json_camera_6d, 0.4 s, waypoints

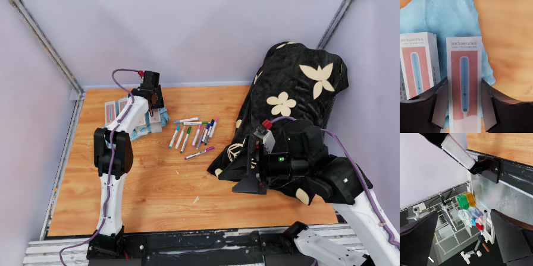R 77 119 551, -88 13 46, 46 52 72, 82. L -217 -129 1029, -16 -16 97, 98 -15 13, 48. Camera 902, 1 -49 -87
{"right": {"position": [0.077, 0.119, 0.551], "rotation": [0.147, -0.847, 0.512, 0.456, 0.517, 0.725], "gripper": 0.082}, "left": {"position": [-0.217, -0.129, 1.029], "rotation": [-0.128, -0.975, -0.181, 0.979, -0.153, 0.132], "gripper": 0.048}}

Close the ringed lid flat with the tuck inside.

{"right": {"position": [0.076, 0.119, 0.551], "rotation": [0.147, -0.847, 0.511, 0.455, 0.517, 0.725], "gripper": 0.082}, "left": {"position": [-0.219, -0.135, 1.037], "rotation": [-0.147, -0.968, -0.203, 0.978, -0.173, 0.116], "gripper": 0.037}}
